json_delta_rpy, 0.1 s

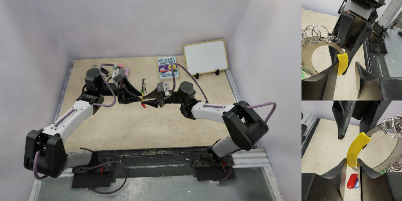R 246 32 232, 1 100 5, 97 -2 25, 19. L 241 54 276, -2 -100 -6, -97 1 25, 30. Camera -149 13 879, 52 -2 -86, -4 -100 -1

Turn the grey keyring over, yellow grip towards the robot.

{"right": {"position": {"x": 0.5, "y": -0.2, "z": 0.1}, "grip": 0.00}, "left": {"position": {"x": -0.4, "y": -0.1, "z": 0.0}, "rotation": {"roll": 0.0, "pitch": -0.1, "yaw": -0.1}, "grip": 0.19}}
